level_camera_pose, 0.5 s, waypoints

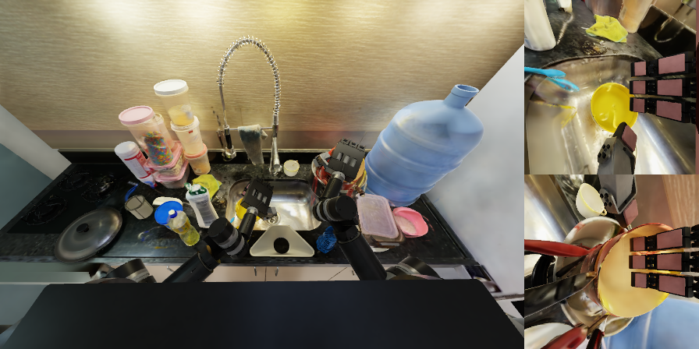R 310 544 578, -37 10 93, 91 23 34, 38, tips -22 92 161, -34 130 158, -38 151 134, -35 170 108. L -27 727 453, 56 78 28, 47 -2 -88, 40, tips -19 -99 157, -32 -139 156, -36 -159 130, -36 -176 103. Base. Camera 724, 0 74 67, 100 0 0
R578636395463510593591523534038t500500500i500500500m500500500r500500500 L493682363556578528547498412040t500500500i500500500m500500500r500500500 B500500500

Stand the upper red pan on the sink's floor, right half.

R578638396460509591591518538010t502501499i499474476m499471475r498471477 L483651359564570532548496412039 B500500501
